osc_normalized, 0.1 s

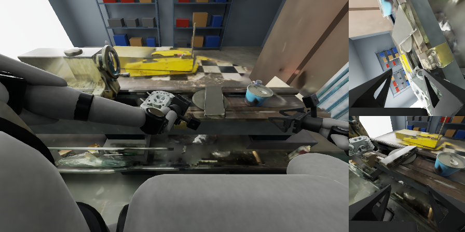R 435 -400 139, 79 45 -42, 50 -87 0, 86. L 475 17 150, 76 -45 -46, -29 41 -87, 70. Base. Camera 64 59 518, 70 0 -72, 0 -100 0

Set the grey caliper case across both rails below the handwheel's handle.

[0.000, 0.000, 0.000, 0.000, 0.000, 0.000, -0.92, 0.020, -0.061, -0.044, -0.015, -0.032, 0.035, -0.57, 0.000, 0.000, 0.000]
